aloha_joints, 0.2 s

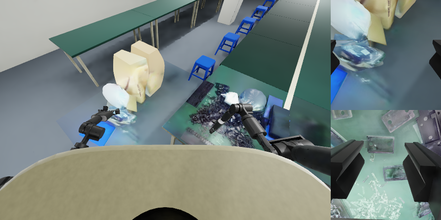R joints -68 70 77 -57 24 77 -33, 489 -409 38, 0 1 -100, 54 -84 -1, 37. L joints -81 -91 104 -100 20 45 -20, 608 416 186, 75 2 -66, 1 -100 -3, 78. Torso joints 309. Base. Camera 120 0 936, 54 0 -84, 0 -100 0
[-1.413, -1.583, 1.817, -1.751, 0.341, 0.784, -0.354, 1.00, -1.181, 1.229, 1.337, -0.991, 0.421, 1.345, -0.575, 0.48, 0.309, 0.000, 0.000, 0.000]

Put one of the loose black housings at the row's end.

[-1.413, -1.583, 1.817, -1.751, 0.341, 0.784, -0.354, 1.00, -1.173, 1.241, 1.331, -0.951, 0.414, 1.322, -0.604, 0.50, 0.309, 0.000, 0.000, 0.000]
